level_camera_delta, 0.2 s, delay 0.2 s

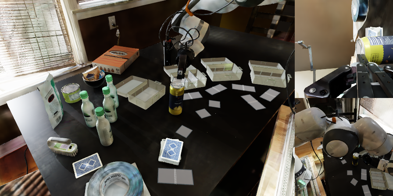R 120 394 658, -27 15 -95, 4 99 14, 1. Camera 546, -2 60 80, 100 3 0

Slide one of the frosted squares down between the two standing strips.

R506474514514494496499
